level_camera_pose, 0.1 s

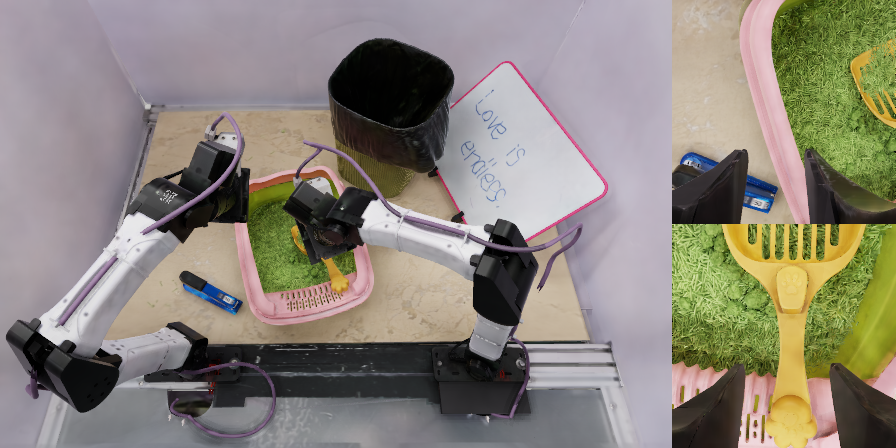R -20 808 377, -17 91 38, 92 1 40, 46. L -204 708 425, 2 76 65, 100 2 -5, 36. Camera 946, 0 88 48, 100 0 0
R495702344483591538592501540046 L449677356502576565600502495036

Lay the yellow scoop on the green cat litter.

R499694341483591538591500541047
